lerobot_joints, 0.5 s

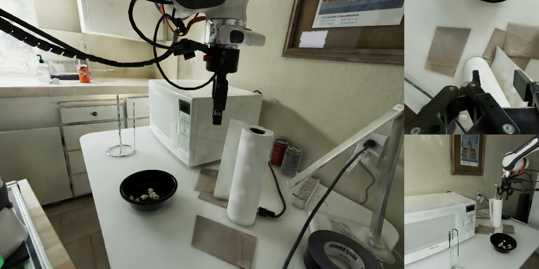R joints -25 -9 -2 -128 0 122 23, 456 -224 312, 4 1 -100, 77 63 3, 46. Camera 55 -513 453, 72 60 -36, 66 -75 8
{"j1.pos": -24.5, "j2.pos": -8.9, "j3.pos": -2.0, "j4.pos": -128.0, "j5.pos": 0.5, "j6.pos": 121.8, "j7.pos": 23.1, "grip.pos": 52}

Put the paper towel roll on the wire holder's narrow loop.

{"j1.pos": -26.7, "j2.pos": 4.6, "j3.pos": -4.1, "j4.pos": -110.1, "j5.pos": 0.6, "j6.pos": 115.6, "j7.pos": 18.5, "grip.pos": 52}
